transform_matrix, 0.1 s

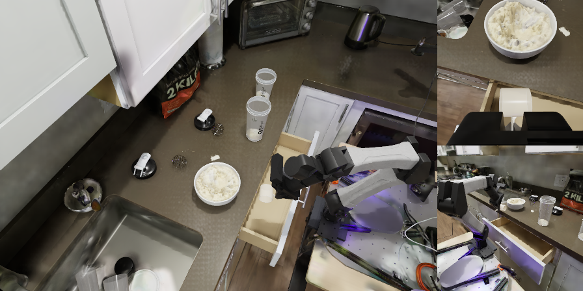R 208 103 65, 60 17 -78, 27 -96 0, 2. Camera 199 600 928, 26 -56 -79, -90 -43 0
matrix: 0.754 0.267 0.600 0.208 0.209 -0.964 0.166 0.103 0.623 0.000 -0.782 0.065; gripper: 0.002

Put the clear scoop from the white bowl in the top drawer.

matrix: 0.790 0.046 0.611 0.202 0.049 -0.999 0.011 0.093 0.611 0.021 -0.791 -0.017; gripper: 0.000
